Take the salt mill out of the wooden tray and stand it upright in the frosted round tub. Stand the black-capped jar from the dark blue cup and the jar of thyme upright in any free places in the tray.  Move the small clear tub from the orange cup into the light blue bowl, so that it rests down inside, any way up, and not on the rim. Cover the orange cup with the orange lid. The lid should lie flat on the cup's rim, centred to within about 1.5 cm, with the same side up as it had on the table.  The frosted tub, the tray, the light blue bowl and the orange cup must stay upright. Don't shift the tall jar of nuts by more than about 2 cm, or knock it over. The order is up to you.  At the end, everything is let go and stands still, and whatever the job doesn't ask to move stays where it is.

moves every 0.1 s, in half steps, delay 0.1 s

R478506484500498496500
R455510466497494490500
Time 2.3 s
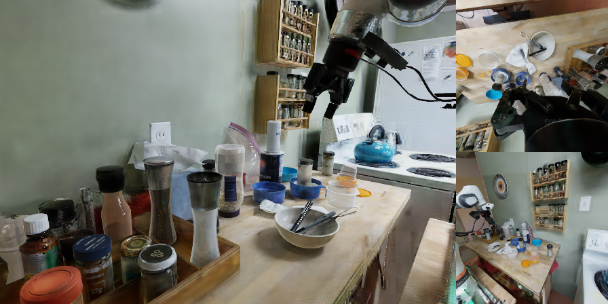C511 R553509401471595510423483438084e674425339

R433514452497492488500
R414514444495494486500
R406514442495494486500
R404514443495494486500
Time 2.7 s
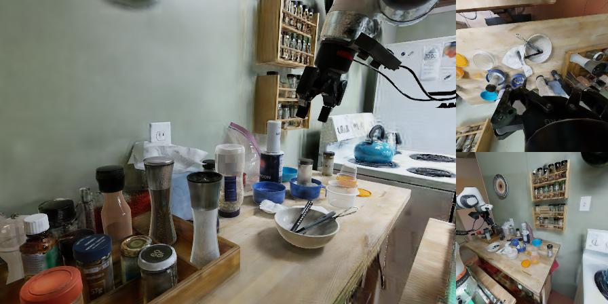C511 R545511394476597509425487435084e667422342

R405514445495494486500
R405514447495496486500
R407512448497496486500
R407512448497496486500
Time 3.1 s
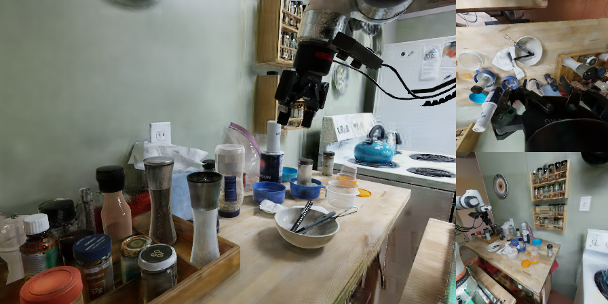C511 R533514385480598506427489433084e656418348

R409512448497496486500
R409512450497496486500
R409512452497498486500
R409512454497498486500
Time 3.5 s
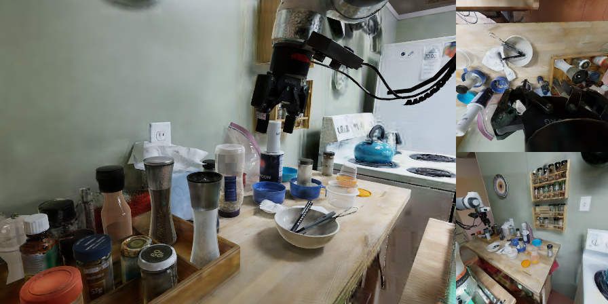C511 R522517376485599504429492430084e643416354

R409512452497498486500
R409512452497498486500
R407512452497498488500
R407512450497498488500
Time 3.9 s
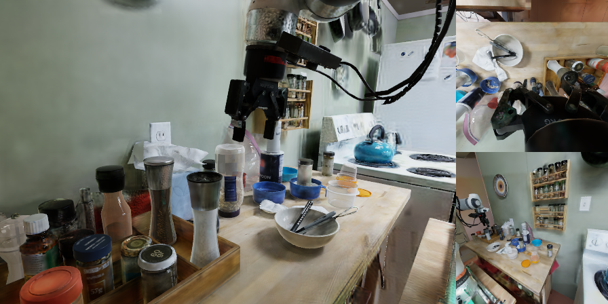C511 R509520368490599503431496428084e629417363

R431508466497500490500
R435508468495500490500
R441506471497500490500
R443506469497500490500
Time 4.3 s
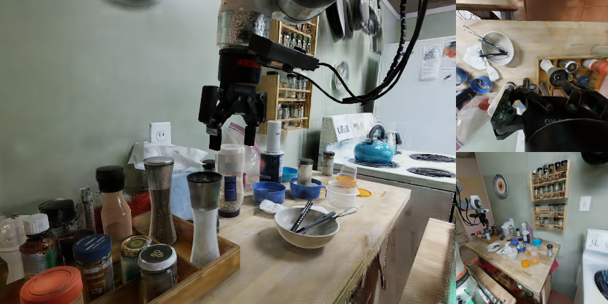C511 R502522363493600502431496427084e620419368

R455502474499500492500
R460504478499500492500
R466502483499500494500
R468502485499500494500
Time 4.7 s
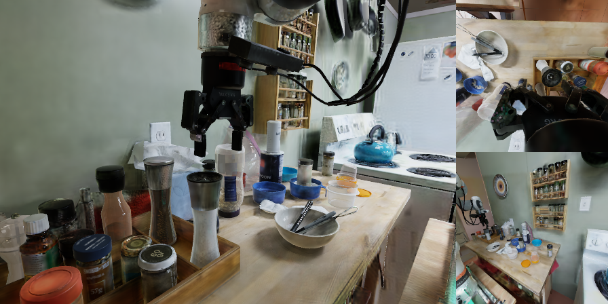C511 R496524359496600500432498426084e612422372

R472500484499500494500
R475500486501500494500
R475500488501500494500
R477500488501500494500
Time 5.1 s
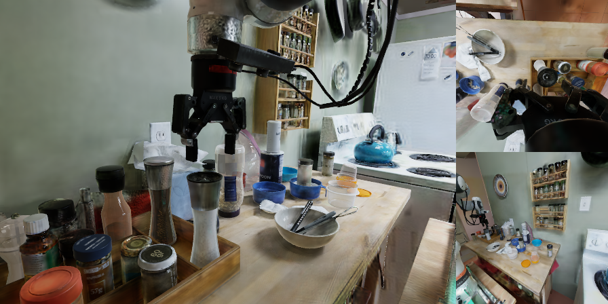C511 R494525357498600500433498426084e608424374

R477500490
R481498494
R486494497
R490492501
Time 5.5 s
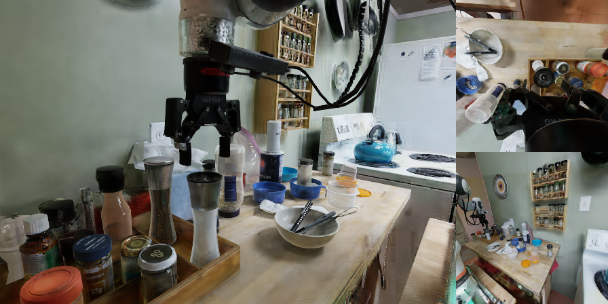C511 R492526356499600499433499425084e606425375

R492490503
R494490503
R494492503
R494494501
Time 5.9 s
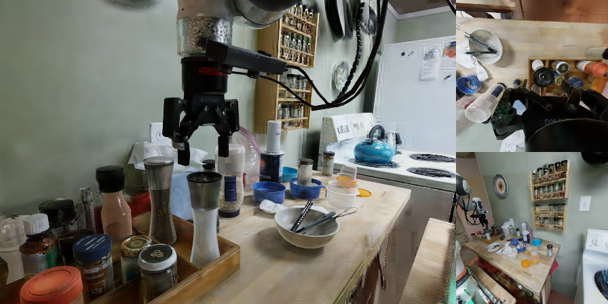C511 R492526356500600500433499426084e605425375

R496496498
hold
hold
hold
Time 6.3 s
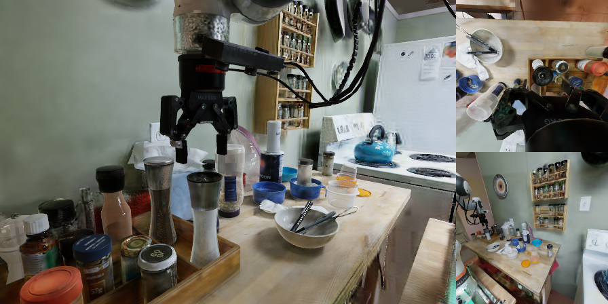C511 R491525356500600500433500426084e604426375

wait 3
R502520500
R502540498
R502554496
R502562496
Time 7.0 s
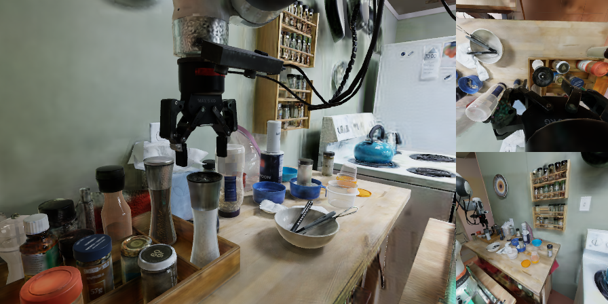C511 R491528356501600500433501426084e603427376

R502560496
R502554498
R500542500
R500534502
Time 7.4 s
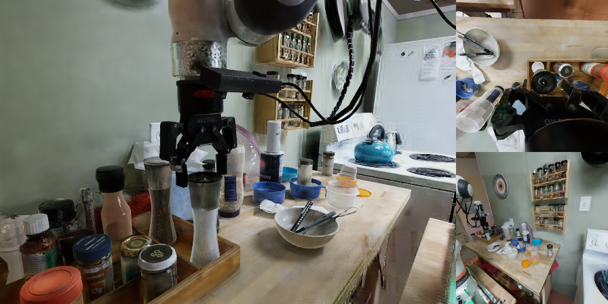C511 R491536355502600500433501426084e600429377

R500524502
R502516504
R502510504
R502506504
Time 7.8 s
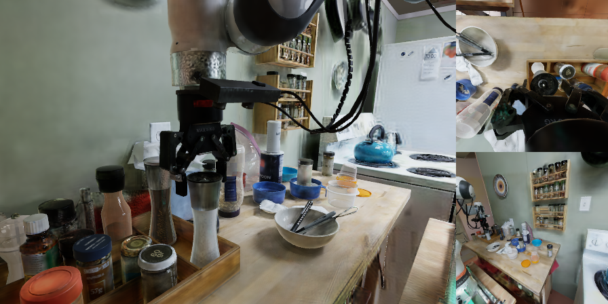C511 R491538355502600500433501426084e599429377

R502506504
R502506504
R504506504500500504460
R505502506502500502460
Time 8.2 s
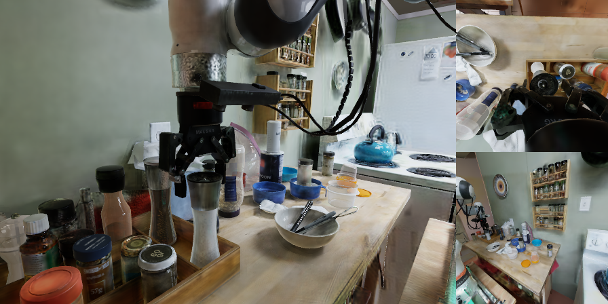C511 R491539355501600499433500426081e599429377

R507496505502500502460
R504492504502500500460
R504492502502500500460
R502492500500500500460
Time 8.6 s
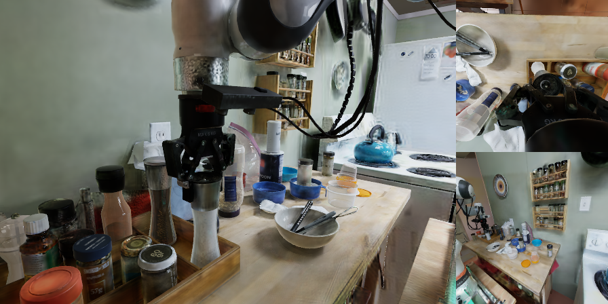C511 R491540355501600500433500426060e600429377

R500492500500500500460
R498492500500500500460
R498494500
R498494500
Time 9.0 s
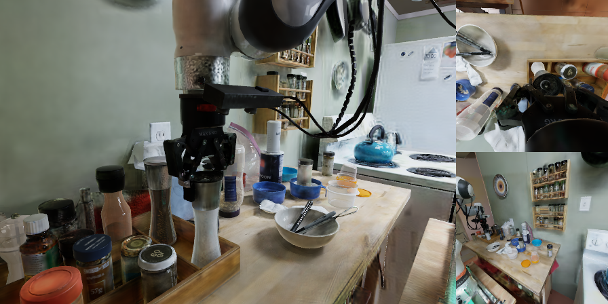C511 R491539355500600500433501426060e600429377

hold
hold
R500484500
R500470498
R500442498
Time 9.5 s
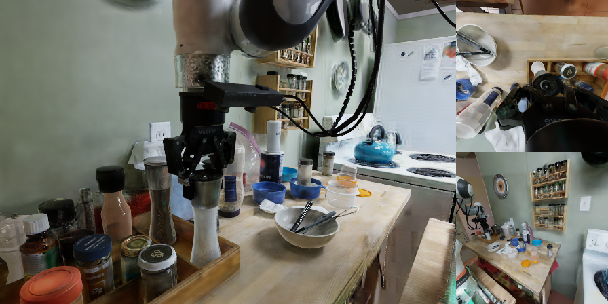C511 R491538355500600501433500426060e601428376

R500420498
R504392500
R508374501
R530370515496496498490
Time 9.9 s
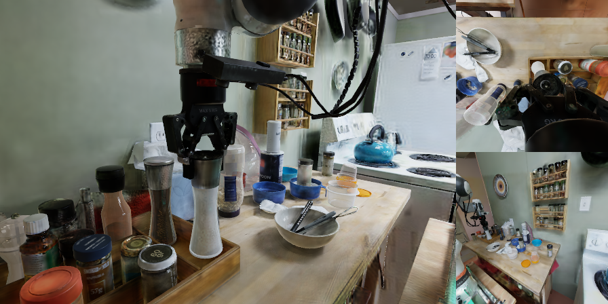C511 R492523356499600502431501427060e607424373

R547374530496496498490
R563404546496496498490
R571434556496496498490
R580468561
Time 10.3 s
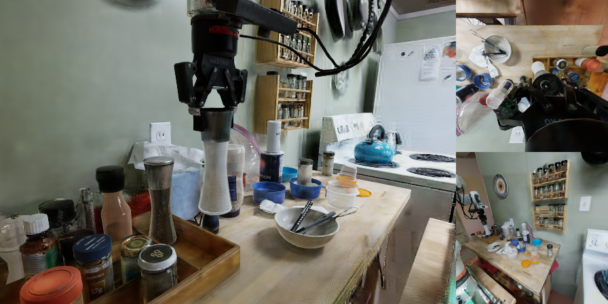C511 R499507363499600501431500428060e617420369

R586492562
R588504564
R588508564498498498490
R586510564
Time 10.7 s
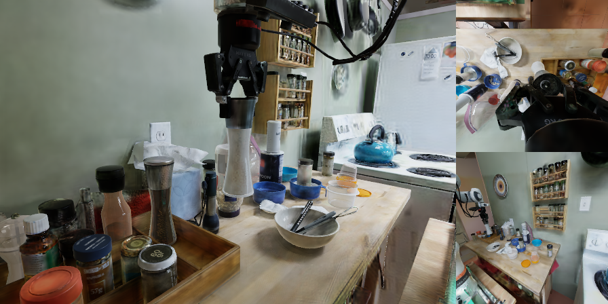C511 R509507371501600501431501428060e626417365

R582510565
R580510563
R578510563
R576510563
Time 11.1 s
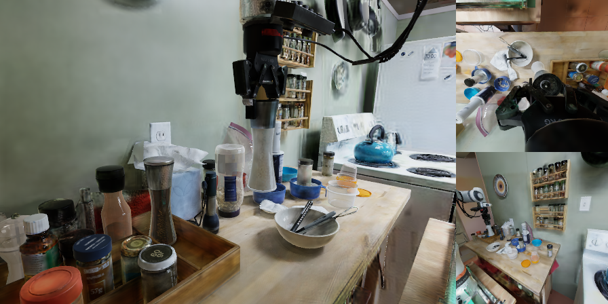C511 R522507381502600500430502428060e636415360

R576510563500498504490
R576510563
R574512561
R574512561
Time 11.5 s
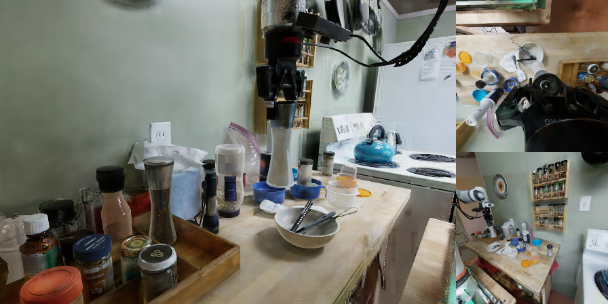C511 R534508391502600501429502429060e644415356

R574512563
R572510564498498504490
R572510564
R570510564
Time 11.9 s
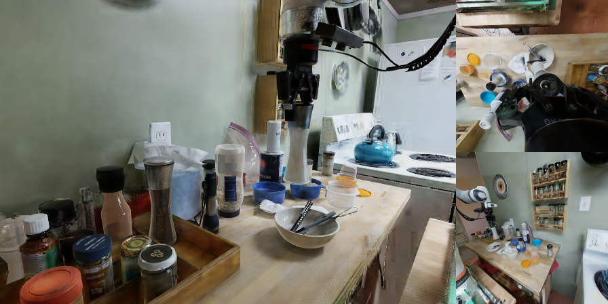C511 R544509399502600500429502430060e650416353

R570510564
R570510564
R570508564
R570508566502498504490
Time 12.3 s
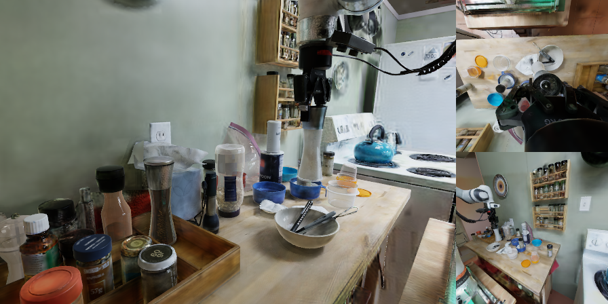C511 R556511409501600499428500431060e655417350

R573508568
R573508572
R575510573504496502490
R575510575504496502490
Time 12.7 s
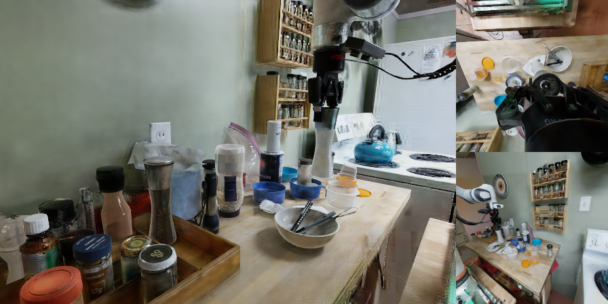C511 R567511417500600498427499432060e659418347

R575508575504496500490
R575508575506496499490
R573508576506496499490
R551506556506494499490
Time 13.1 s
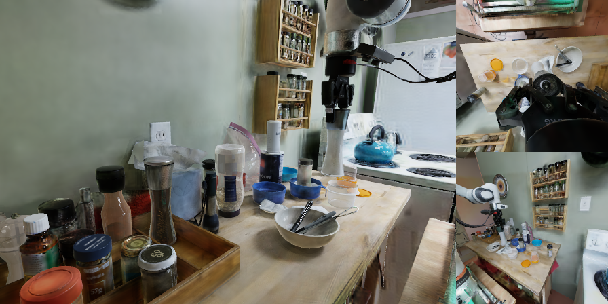C511 R577512426500600498426498432060e661419346

R549506552506494499490
R545504548506494499490
R545504550506494497490
R534504543504494498490
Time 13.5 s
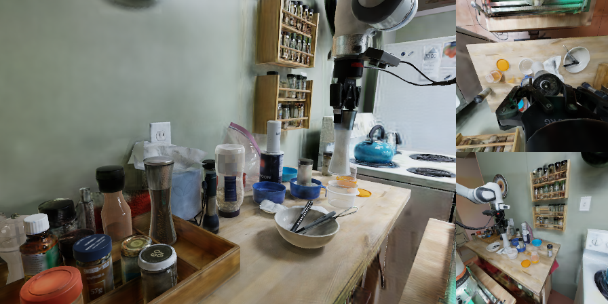C511 R584513431499600498426498432060e662419345

R530504539504496498490
R525506536504496498490
R525506536506496497490
R523506536506494497490
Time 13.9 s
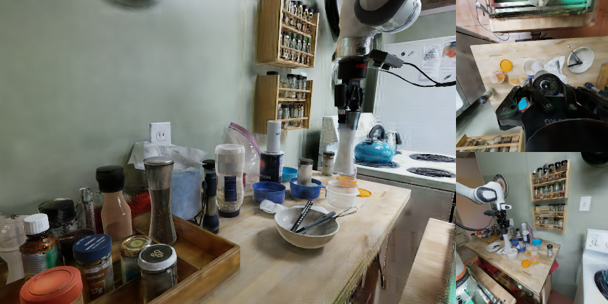C511 R588514434499600498426498433060e662419345

R521506534506494497490
R519506532504494498490
R519506532504496498490
R519506532504496498490
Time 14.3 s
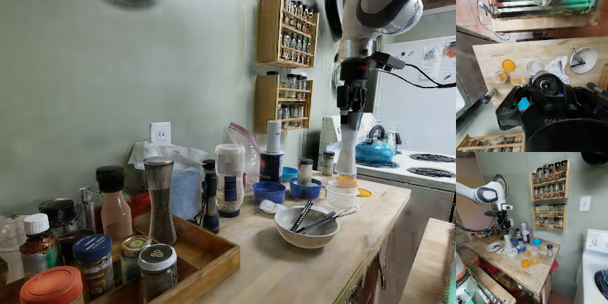C511 R590514436499600498426498433060e662419345

R515504531504494498490
R511504527504494498490
R508504523506494497490
R506504522506494497490
